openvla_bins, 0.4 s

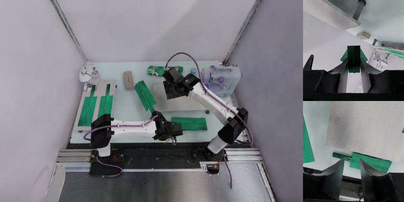R 117 -32 871, -11 -2 99, 96 -25 10, 35. L 25 77 868, -2 -27 96, -80 59 15, 25. Camera 958, -2 -51 -86

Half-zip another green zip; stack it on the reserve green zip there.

128 128 128 129 127 128 106 100 116 116 130 141 72 37
